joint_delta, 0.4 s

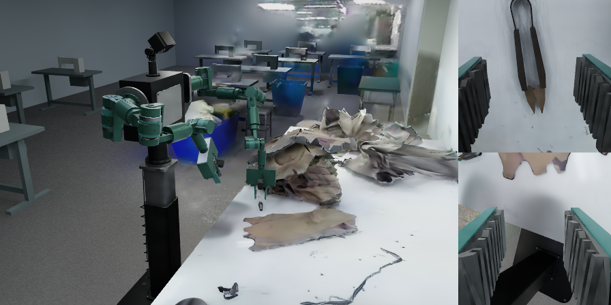R joints -5 39 -1 -115 79 57 69, 365 -222 332, 17 46 -87, 25 -88 -41, 30. L joints -5 89 64 -73 -129 33 16, 443 189 65, 0 0 -100, -98 -20 0, 46. Camera 949 -1676 1015, -32 88 -34, 94 34 0

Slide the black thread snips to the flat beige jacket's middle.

R500500500500500500500499 L525501507529485497475499
